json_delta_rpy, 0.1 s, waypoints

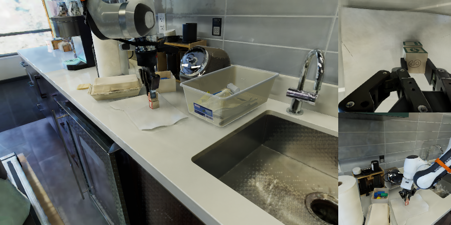R 545 164 61, 2 0 -100, -26 -97 0, 30. Camera 77 -441 370, 60 65 -46, 72 -70 -5

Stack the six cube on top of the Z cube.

{"arm": {"position": {"x": 0.7, "y": -1.0, "z": -1.4}, "rotation": {"roll": -0.4, "pitch": -0.4, "yaw": 0.2}, "grip": 0.00}}
